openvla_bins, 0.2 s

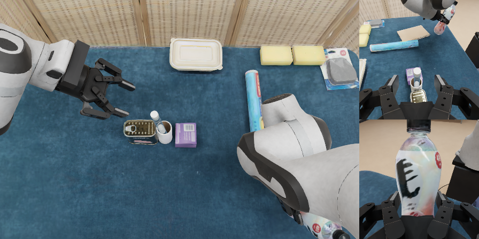R 341 245 705, 36 89 26, -91 40 -12, 58. L -129 -47 647, 78 33 53, -16 93 -34, 60. Camera 862, 1 -36 -93

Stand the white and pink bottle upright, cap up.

136 131 129 96 134 104 54 128 128 128 128 128 128 180
